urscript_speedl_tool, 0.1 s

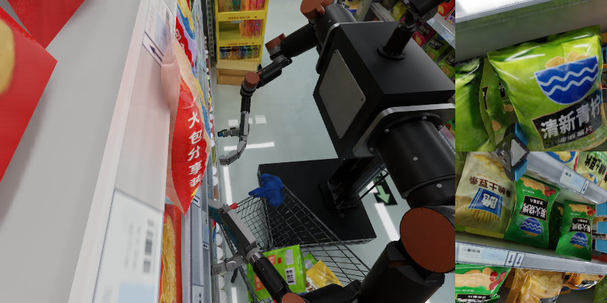R -37 963 727, -100 9 1, 4 33 94, 138, tips -101 -35 149, -161 -197 129, -134 -217 126, -104 -234 125. L -81 733 156, -89 6 -46, -46 -27 85, 117, tips -102 39 147, -144 186 138, -110 194 139, -76 202 138. Camera 583, 0 83 57, 100 0 0

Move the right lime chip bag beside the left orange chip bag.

speedl(in_tool([0.000, 0.000, 0.000, 0.00, 0.00, 0.00]), a=5) # right
rq_move(4) # right
set_thumb([0.000, 0.000, 0.000]) # right
set_index([0.000, 0.000, 0.000]) # right
set_middle([0.000, 0.000, 0.000]) # right
set_ring([0.000, 0.000, 0.000]) # right
speedl(in_tool([0.007, 0.008, -0.013, 0.00, 0.00, 0.00]), a=5) # left
rq_move(79) # left
set_thumb([0.000, 0.000, 0.000]) # left
set_index([0.000, 0.000, 0.000]) # left
set_middle([0.000, 0.000, 0.000]) # left
set_ring([0.000, 0.000, 0.000]) # left
